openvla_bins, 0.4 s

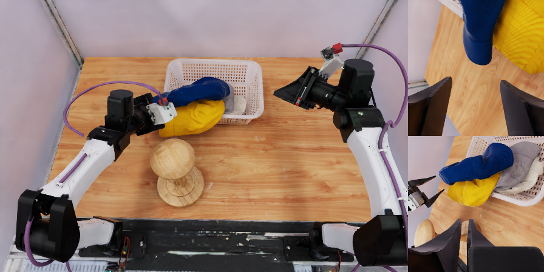R 207 -119 812, -65 -44 62, 65 9 75, 10. L -186 -81 955, 36 -40 84, 37 89 27, 59. Camera 951, -2 -51 -86

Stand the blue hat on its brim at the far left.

126 133 118 121 115 134 0 128 128 128 128 128 128 171
